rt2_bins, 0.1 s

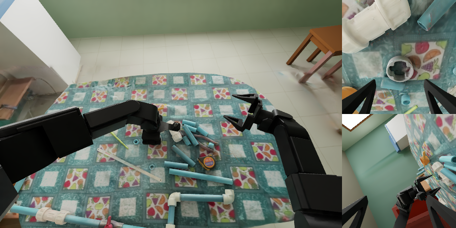R 532 -193 164, 47 88 -7, -49 19 -85, 88. L 465 106 53, 0 -1 -100, -100 4 0, 71. Base. Camera 219 21 654, 50 2 -86, 0 -100 -3

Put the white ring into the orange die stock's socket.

0 128 128 128 128 128 128 30 128 128 127 128 128 129 74 128 128 128
